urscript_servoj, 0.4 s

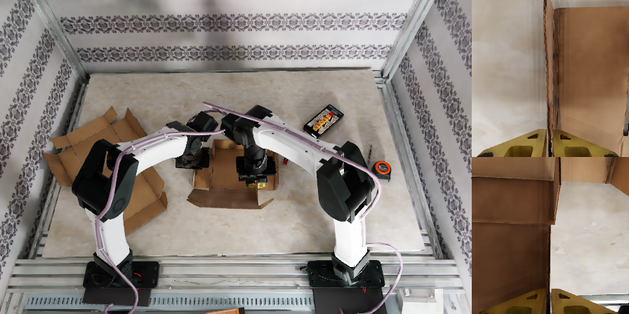R joints 43 111 93 -81 -5 42, 223 -66 116, -17 -5 -98, 3 -100 4, 2. L joints -30 108 71 -42 -10 -29, 332 123 44, 26 6 -96, -4 -100 -7, 1. Camera -179 -23 966, 50 1 -87, 0 -100 -2
servoj([0.7536, 1.9378, 1.6204, -1.4139, -0.0890, 0.7273]) # right
rq_move(251) # right
servoj([-0.5294, 1.8866, 1.2427, -0.7408, -0.1733, -0.5094]) # left
rq_move(252) # left

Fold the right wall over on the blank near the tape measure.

servoj([0.7541, 1.9383, 1.6107, -1.4134, -0.0938, 0.7317]) # right
rq_move(255) # right
servoj([-0.5298, 1.8829, 1.2362, -0.7298, -0.1713, -0.5464]) # left
rq_move(255) # left
